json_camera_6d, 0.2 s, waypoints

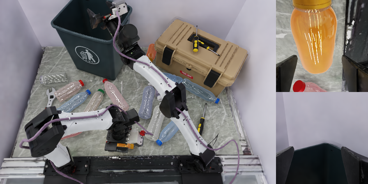R -159 -348 799, -50 -86 -9, 80 -50 34, 87. L -117 234 920, 4 61 79, -11 79 -61, 82. Camera 957, 3 -52 -85
{"right": {"position": [-0.159, -0.348, 0.799], "rotation": [0.340, -0.099, -0.935, 0.797, -0.498, 0.342], "gripper": 0.087}, "left": {"position": [-0.117, 0.234, 0.920], "rotation": [0.993, 0.066, -0.101, -0.114, 0.787, -0.606], "gripper": 0.082}}

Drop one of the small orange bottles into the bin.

{"right": {"position": [-0.137, -0.348, 0.805], "rotation": [0.296, -0.183, -0.937, 0.847, -0.404, 0.346], "gripper": 0.088}, "left": {"position": [-0.114, 0.243, 0.938], "rotation": [0.993, 0.058, -0.100, -0.106, 0.796, -0.596], "gripper": 0.082}}
